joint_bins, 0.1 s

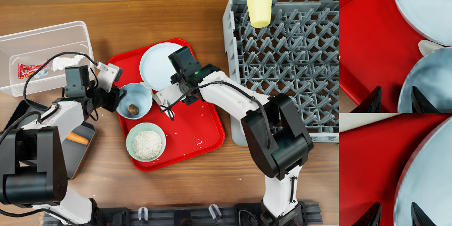R joints 30 119 78 -29 1 -91, 396 -17 32, 31 18 -94, 81 48 35, 30. L joints 4 103 48 -4 28 22, 390 182 42, 48 -46 -75, -51 -84 19, 30. Camera 40 23 891, 30 0 -95, -3 -100 -1

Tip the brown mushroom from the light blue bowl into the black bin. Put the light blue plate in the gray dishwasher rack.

128 128 128 128 128 128 80 128 128 128 128 128 128 82
